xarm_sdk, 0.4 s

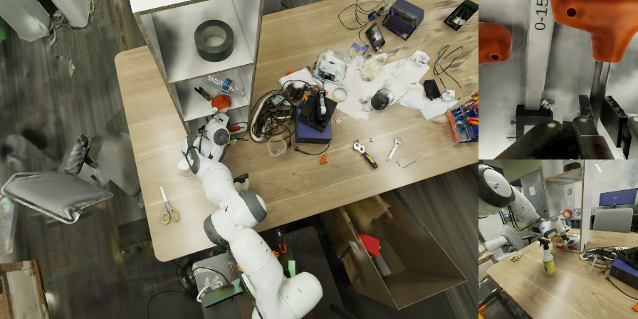R 836 105 54, 55 9 -83, -11 99 3, 11. Camera 239 118 1427, 26 -8 -96, -25 -97 2
arm.set_servo_cartesian([836.1, 104.6, 53.6, 178.0, 33.9, -174.7])
arm.set_gripper_position(117)

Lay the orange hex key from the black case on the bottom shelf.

arm.set_servo_cartesian([858.3, 115.8, 47.1, 180.5, 34.8, -172.3])
arm.set_gripper_position(1)
